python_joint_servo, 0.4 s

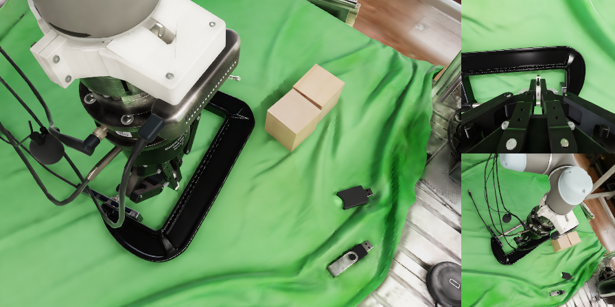R joints -15 -69 80 -100 -89 -25, 637 -62 98, 0 1 -100, 18 -98 -1, 8. Camera 828 -164 563, -30 34 -89, 75 66 0
arm.servo_j([-0.268, -1.207, 1.404, -1.741, -1.555, -0.433])
arm.gripper.move(0.008)

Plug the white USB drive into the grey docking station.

arm.servo_j([-0.392, -1.271, 1.519, -1.790, -1.545, -0.635])
arm.gripper.move(0.000)
